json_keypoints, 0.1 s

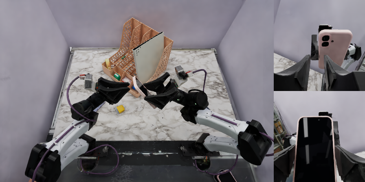R 155 6 396, 11 85 51, 92 11 -38, 75. L 184 94 386, 32 -76 57, -92 -10 38, 26. Camera -168 52 958, 50 -1 -87, 0 -100 1
{"right": {"points": [142.7, -96.1, 334.8, 111.8, 0.6, 414.4, 199.1, 11.5, 378.4]}, "left": {"points": [145.4, 184.4, 317.1, 162.7, 91.4, 394.5, 205.0, 96.1, 376.9]}}

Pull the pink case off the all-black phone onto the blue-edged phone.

{"right": {"points": [142.8, -95.9, 333.1, 118.3, 2.5, 409.0, 192.7, 11.5, 378.0]}, "left": {"points": [149.6, 181.4, 326.5, 169.8, 92.5, 407.9, 212.2, 97.8, 390.1]}}
